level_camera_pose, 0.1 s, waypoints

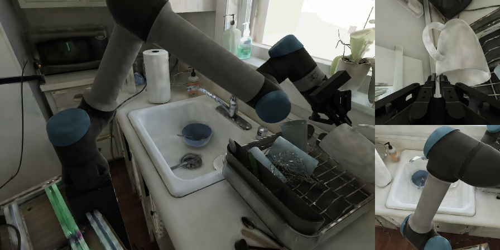R 452 323 508, 67 69 -27, -74 63 -24, 7. Camera 555, 0 54 84, 100 1 0
R613581377567569473426563476007

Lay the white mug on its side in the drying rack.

R613589377567569474426563476000
